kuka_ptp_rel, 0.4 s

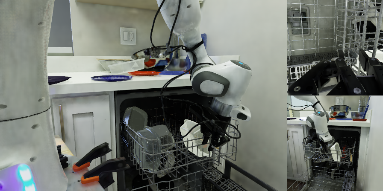R joints 16 53 -15 -102 62 146 -33, 616 54 -250, 7 31 -95, 22 92 32, 31. Camera 2 -328 93, 59 78 -20, 80 -60 0

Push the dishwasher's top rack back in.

PTP_REL {A1 3.38, A2 1.70, A3 0.34, A4 3.35, A5 -0.90, A6 0.42, A7 5.34}
GRIP(32.2)
